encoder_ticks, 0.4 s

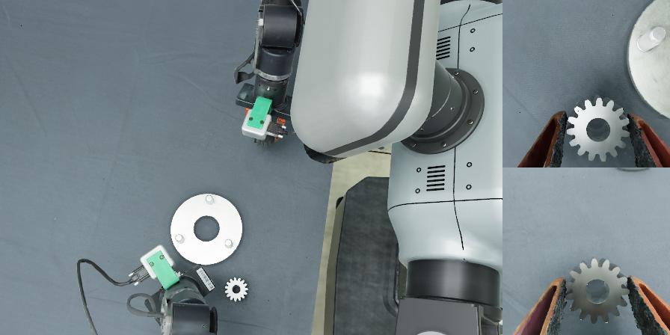R joints 8 129 -32 -41 -70 19, 227 -125 82, 5 42 -90, 98 -19 -4, 42. L joints -9 128 -46 49 66 -41, 340 180 50, 29 -30 -91, -72 -69 0, 42. Camera 197 242 991, 5 -30 -95, -99 -15 0
2135,3520,1685,1580,1251,2264,42,1941,3501,1522,2611,2798,1578,42

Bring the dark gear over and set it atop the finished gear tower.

2186,3617,1683,1594,1185,2315,30,1941,3501,1522,2611,2798,1578,30
